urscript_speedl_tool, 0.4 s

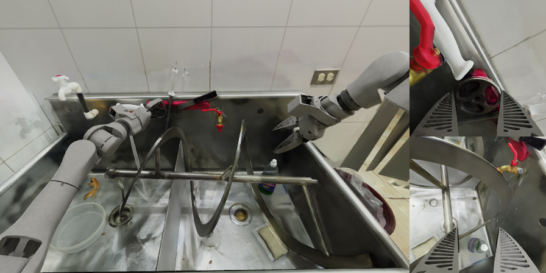R 268 373 493, -35 82 45, 22 -39 89, 83. L -240 361 729, 24 16 96, 50 -87 2, 97. Base. Camera 838, 0 58 81, 100 1 0

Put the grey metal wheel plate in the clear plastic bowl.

speedl(in_tool([0.000, 0.000, 0.000, 0.00, 0.00, 0.00]), a=5) # right
rq_move(76) # right
speedl(in_tool([-0.001, 0.002, -0.005, 0.00, 0.00, 0.00]), a=5) # left
rq_move(138) # left
set_base([0.000, 0.000, 0.000])
